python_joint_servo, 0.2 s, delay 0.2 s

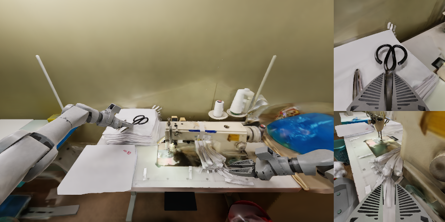R joints -58 -64 -7 -83 30 -4 57, 486 -314 35, 39 65 -65, 86 -52 0, 32. L joints -2 36 40 -42 -22 24 -47, 776 278 97, 58 -45 -68, -61 -79 0, 19. Base. Camera 52 24 663, 85 1 -53, 0 -100 -1
right.servo_j([-1.018, -1.120, -0.124, -1.454, 0.524, -0.065, 1.002])
right.gripper.move(0.032)
left.servo_j([-0.036, 0.621, 0.702, -0.737, -0.387, 0.419, -0.817])
left.gripper.move(0.019)
base.move(0.000, 0.000, 0.000)

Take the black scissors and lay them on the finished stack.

right.servo_j([-0.986, -1.088, -0.157, -1.444, 0.502, -0.065, 0.991])
left.servo_j([-0.044, 0.600, 0.710, -0.684, -0.380, 0.383, -0.821])
left.gripper.move(0.015)
